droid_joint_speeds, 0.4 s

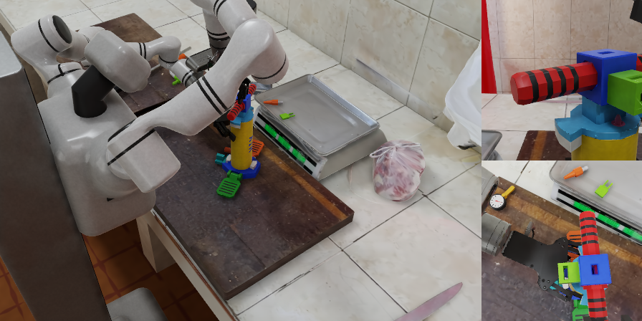R joints 103 60 -127 -87 -72 -94 231, 321 -32 315, 22 13 -97, 50 -87 -1, 31. L joints -34 -92 113 60 47 67 -83, 365 -1 167, 9 -96 -26, -100 -10 0, 58. Camera -221 -833 1010, 42 60 -68, 82 -58 0

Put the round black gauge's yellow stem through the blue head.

[0.03, -0.06, 0.04, 0.00, 0.06, -0.06, 0.01, 0.49, 0.00, 0.00, 0.00, 0.00, 0.00, 0.00, 0.00, 0.29]
